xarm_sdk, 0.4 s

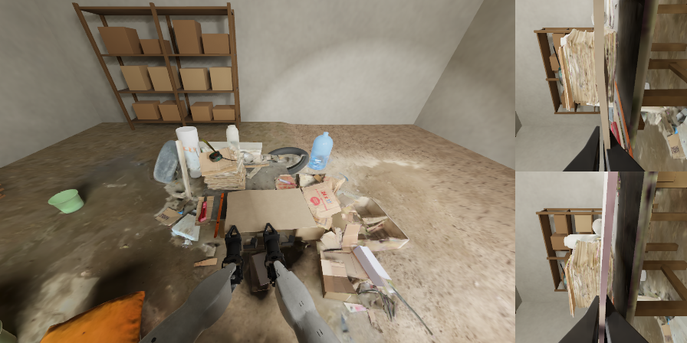R 645 10 47, 100 10 0, 0 0 -100, 3. L 631 178 48, 99 10 -1, -1 0 -100, 3. Base. Camera 153 61 727, 81 1 -58, 1 -100 0
right.set_servo_cartesian([644.8, 10.3, 47.4, -90.2, 0.1, -84.3])
right.set_gripper_position(29)
left.set_servo_cartesian([631.4, 178.0, 47.7, -90.5, 0.2, -84.2])
left.set_gripper_position(29)
base.move(0.0, 0.0, 0.0)

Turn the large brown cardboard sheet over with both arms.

right.set_servo_cartesian([644.2, 14.0, 46.0, -90.3, 0.0, -83.8])
right.set_gripper_position(0)
left.set_servo_cartesian([629.4, 178.7, 45.2, -90.3, 0.2, -84.0])
left.set_gripper_position(0)
